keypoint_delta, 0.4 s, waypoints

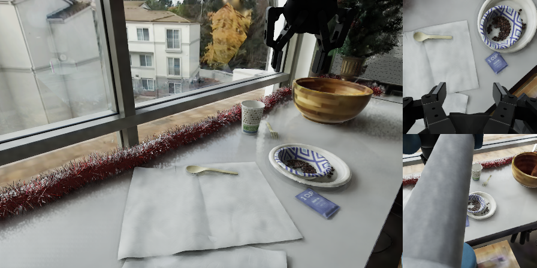R 176 70 429, 1 100 6, 100 -1 -5, 62. Camera 390, 1 45 89, 100 -3 0

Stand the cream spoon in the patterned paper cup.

R393617541609495545518484497
